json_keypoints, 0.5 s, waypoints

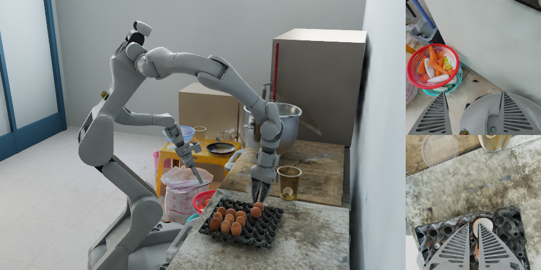R 398 -473 69, -8 9 -99, 61 -78 -13, 17. L 332 204 -129, 41 -4 -91, -1 -100 4, 119. Base. Camera -256 -1814 904, 27 90 -34, 96 -29 0
{"right": {"points": [408.3, -484.1, 188.3, 386.9, -458.4, 71.6, 409.3, -487.2, 66.9]}, "left": {"points": [282.3, 208.3, -19.4, 330.7, 134.4, -126.3, 332.4, 273.2, -131.2]}, "base": [0.0, 0.0, 0.000]}

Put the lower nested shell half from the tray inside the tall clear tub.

{"right": {"points": [408.6, -484.4, 184.6, 386.8, -458.2, 68.0, 410.1, -488.1, 63.1]}, "left": {"points": [282.4, 208.3, -19.2, 330.9, 134.4, -126.0, 332.6, 273.2, -130.9]}}
